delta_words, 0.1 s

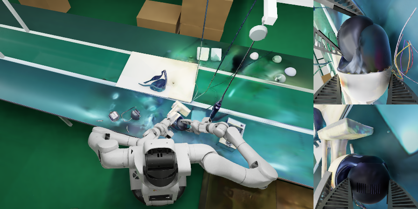R 199 1276 540, -58 72 39, 46 68 -57, 76. L 112 1275 592, 47 59 65, -57 77 -29, 104. Camera 1368, -1 87 49, 100 1 0

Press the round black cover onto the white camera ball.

R left 1 down 2 away 1 tipaway 0 close 6 L right 0 close 3
